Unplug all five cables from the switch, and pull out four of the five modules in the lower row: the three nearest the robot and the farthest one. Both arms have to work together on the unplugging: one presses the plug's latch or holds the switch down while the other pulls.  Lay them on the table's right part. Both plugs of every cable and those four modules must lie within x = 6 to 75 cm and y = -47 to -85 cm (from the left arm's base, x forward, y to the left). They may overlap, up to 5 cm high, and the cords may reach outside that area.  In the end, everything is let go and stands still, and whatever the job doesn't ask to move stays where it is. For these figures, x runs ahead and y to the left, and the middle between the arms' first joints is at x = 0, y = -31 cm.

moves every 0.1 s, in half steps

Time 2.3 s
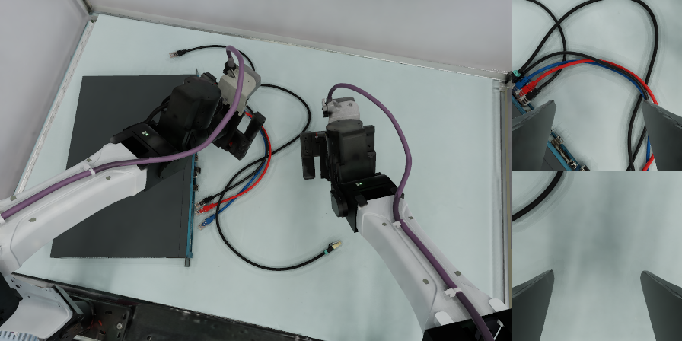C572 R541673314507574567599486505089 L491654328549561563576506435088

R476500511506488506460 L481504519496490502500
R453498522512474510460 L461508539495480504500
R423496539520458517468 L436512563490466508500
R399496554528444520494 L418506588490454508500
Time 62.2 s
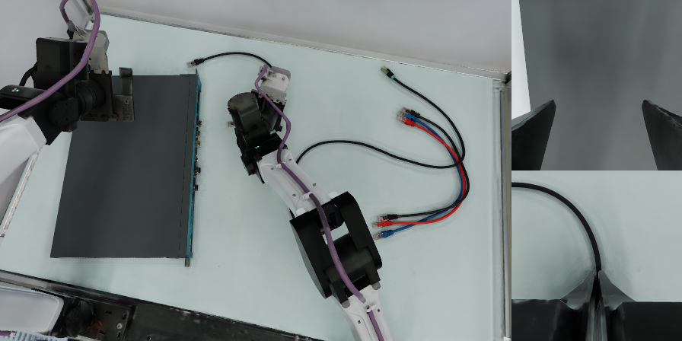C572 R513685355534538586593498464005 L421656338491578562599512500088

R629422466491512504496
R655404473492520509496
R665390472495524511496
R660378469499524516496
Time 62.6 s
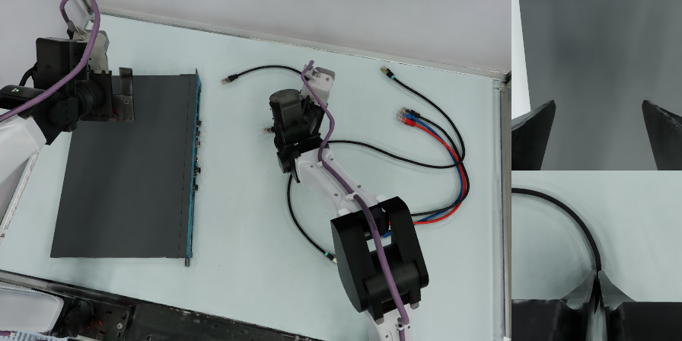C572 R535682348543547578589491456005 L421656338491578562599512500088

R647386449505526518496
R637398431508530517496
R631418410512532515496
R629430402515534514496
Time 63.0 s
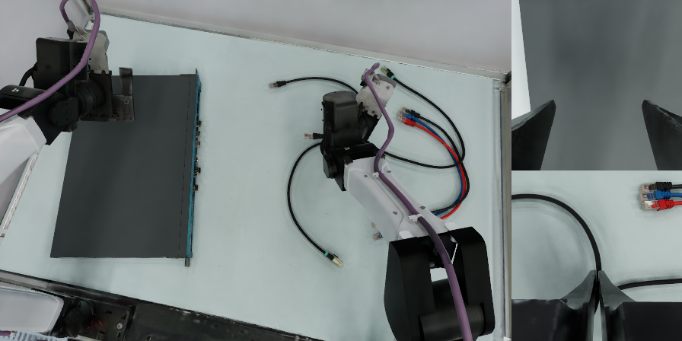C572 R562674333554553565581489442005 L421656338491578562599512500088

R631436399519536512496
R635432404521538511496
R636428406525538509496
R636428409526538507496
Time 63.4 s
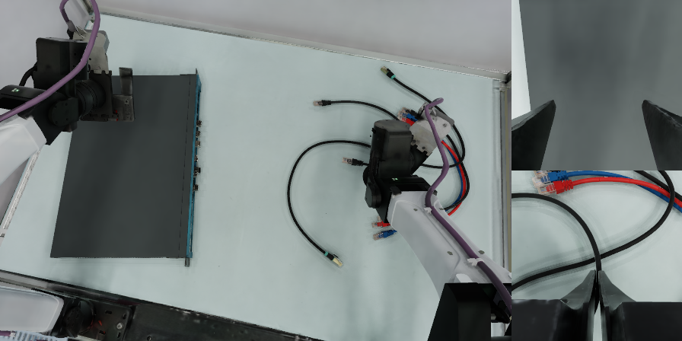C572 R582674315563556554570488430005 L421656338491578562599512500088

R636430409527538506496
R637434412527536506496
R626452422527532503496
R615470431525526502496
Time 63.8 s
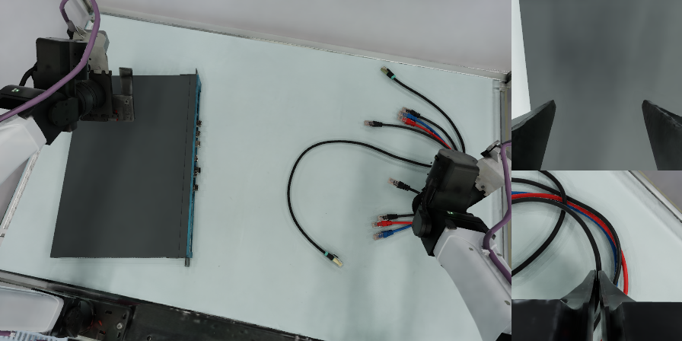C572 R607672292573557538551490415005 L421656338491578562599512500088

R582496460523512501496
R557516484523502498496
R533514512524496496496
R522510528524494496496
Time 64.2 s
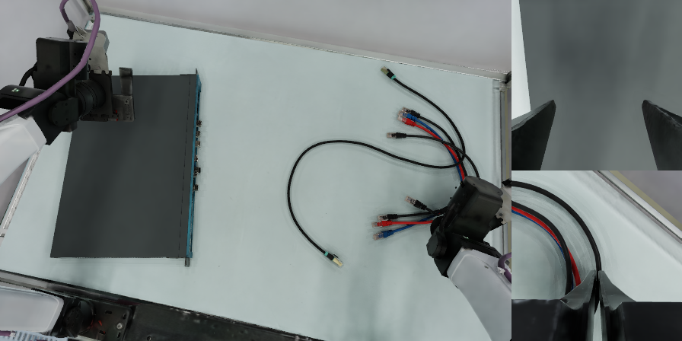C572 R615680283574558534547491412005 L421656338491578562599512500088

R515506536522494495496
R513502535522496495496
R512490534522496495496
R512480534519498496496
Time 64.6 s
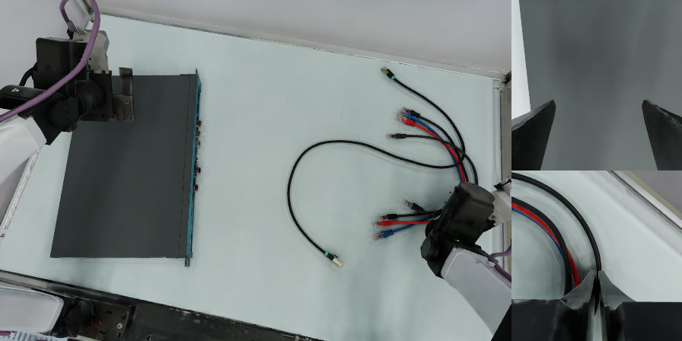C572 R615684284574557536548493412005 L421656338491578562599512500088

R511472531518498497496
R509474530515498498496
R509474527515498498496
R509474527515498498496
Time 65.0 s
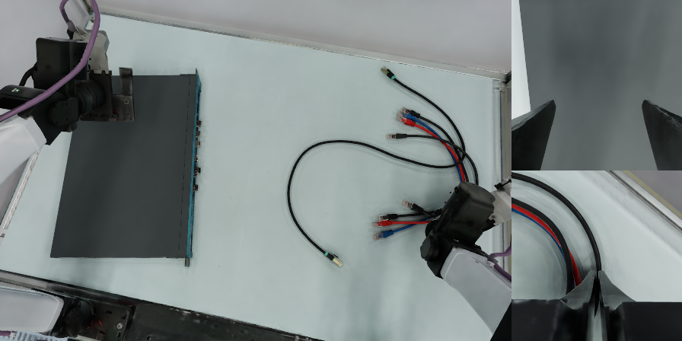C572 R616684285574556537548494412005 L421656338491578562599512500088

R509474527515498498496
R507476523513498499496
R505480518510500499496
R503484514507500497496
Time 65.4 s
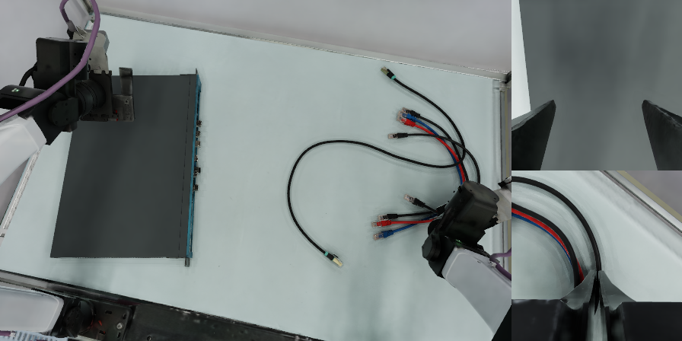C572 R616682287574554540549498413005 L421656338491578562599512500088

R502488508
R501492503
R500496500
R500496500
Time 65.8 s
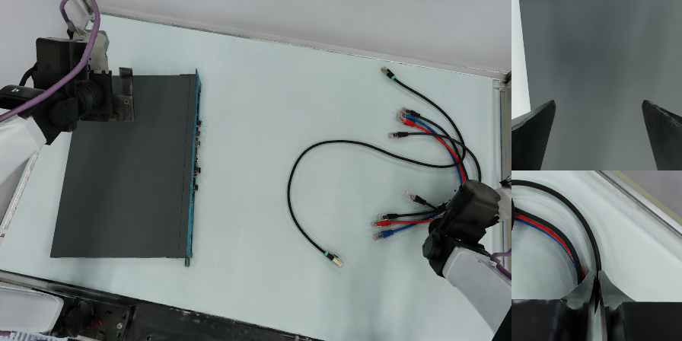C572 R617681288574553541549499413005 L421656338491578562599512500088

hold
R501496498
R502498497
R502498497
hold
hold
R502498497
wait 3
R498472496500500500536
R493446496500500500536
R474418493497496501530
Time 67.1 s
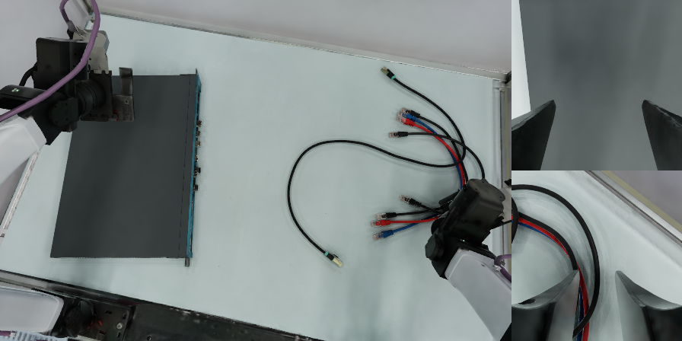C572 R617676288575551541548500412039 L421656338491578562599512500088

R453408489493490503500
R416448482477466507500
R387494476460444510500
R365534470448428512500
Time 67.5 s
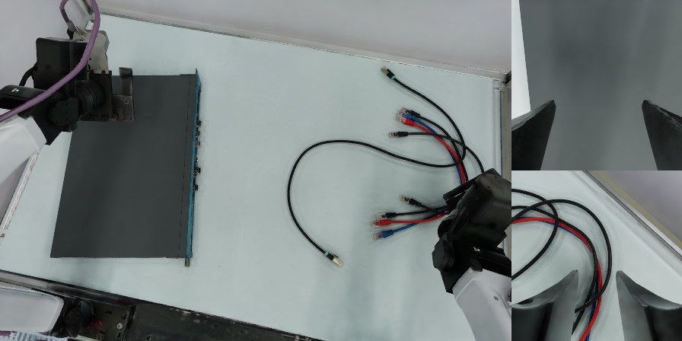C572 R610661288572549549556500417040 L421656338491578562599512500088

R347556469439416513500
R334564463438410512500
R332562459438408512500
R332560454440410512500
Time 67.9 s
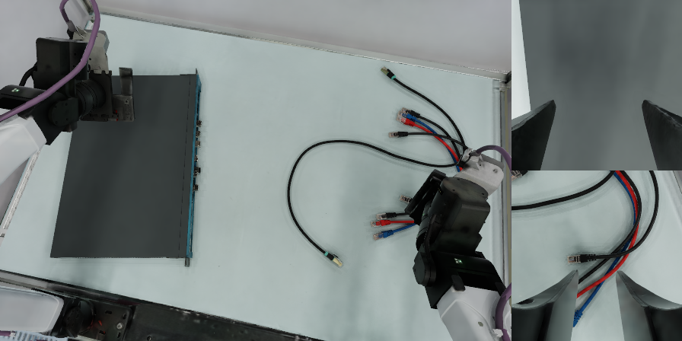C572 R585662287546564561585486450040 L421656338491578562599512500088

R335556454440410512500
R335548457442410513500
R338536460445410512500
R339532462446410510500
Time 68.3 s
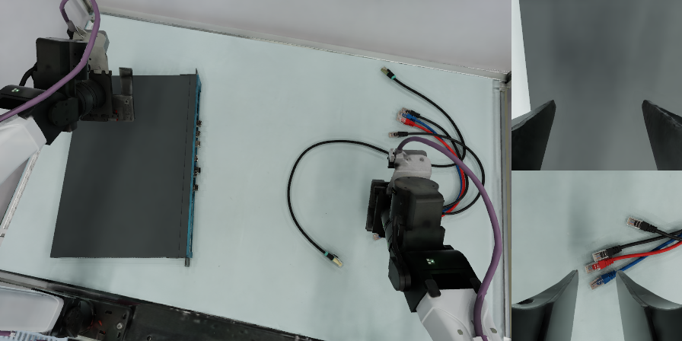C572 R562664283519578560598482492040 L421656338491578562599512500088

R339540454444410509500
R341546448441410510500
R345542446441412510500
R360536448444416509500
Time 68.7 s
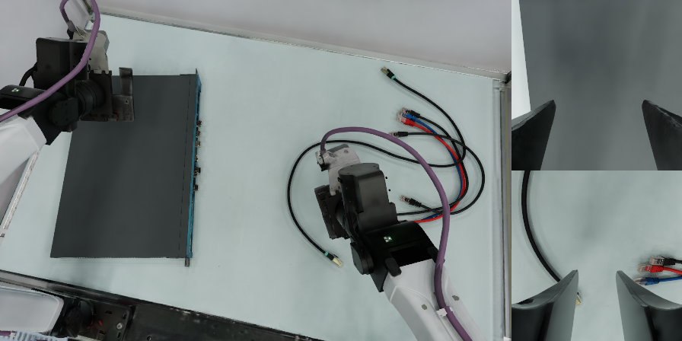C572 R539666281495589546593487535040 L421656338491578562599512500088

R374534448447420509500
R415550448458444506500
R446564451466464505500
R472558454475480503500
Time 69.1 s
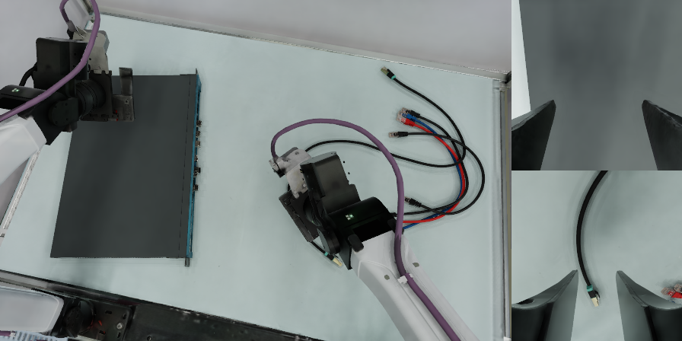C572 R527669279484593532581494558040 L421656338491578562599512500088

R483548460479488503500
R487540465481490504500
R486534470483490504500
R486534470483490504500
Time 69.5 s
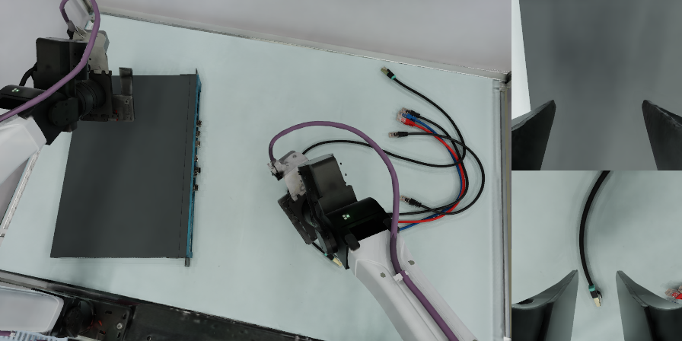C572 R527671278484594530581495559040 L421656338491578562599512500088

R486534470483490504500
R489530472485492505500
R491520480489494502500
R496506491496496502500
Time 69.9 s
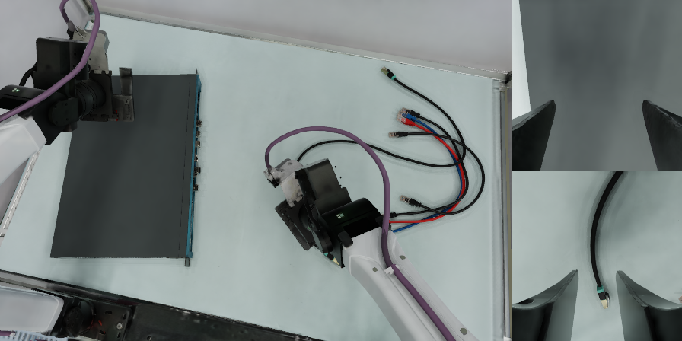C572 R525675275482596523578500562040 L421656338491578562599512500088

hold
hold
hold
hold
R502516494498502499500
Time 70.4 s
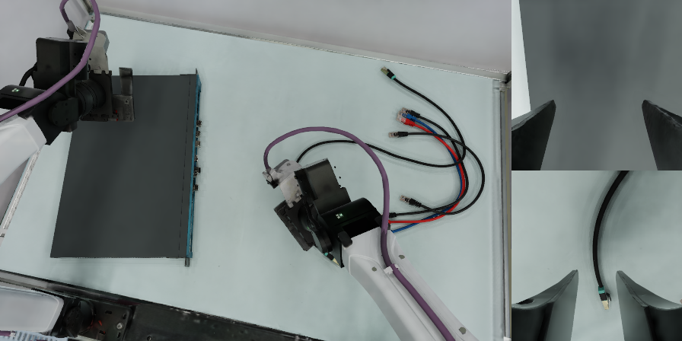C572 R525675274481596523578501563040 L421656338491578562599512500088

R503532488
R502546489
R498550499
R495542511
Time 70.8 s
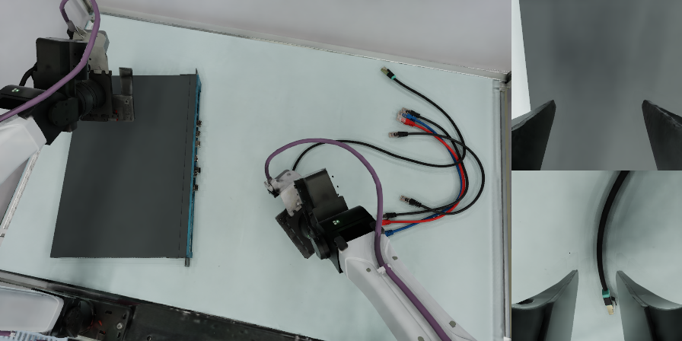C572 R526682271482596520578502563040 L421656338491578562599512500088

R492536516
R492528516504504500500
R492526516504504500500
R494518513
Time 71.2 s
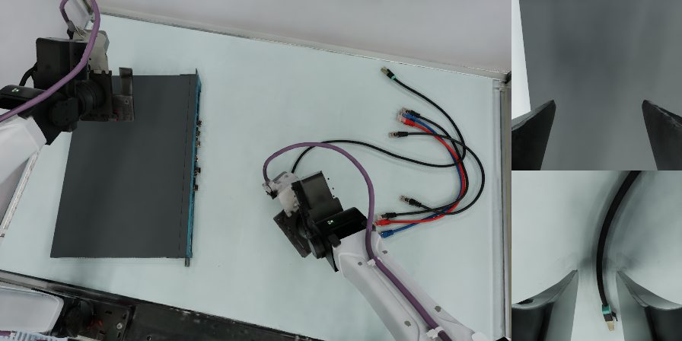C572 R526686272482596520577501563040 L421656338491578562599512500088

R498510511
R499504509
R499502509
R500502507
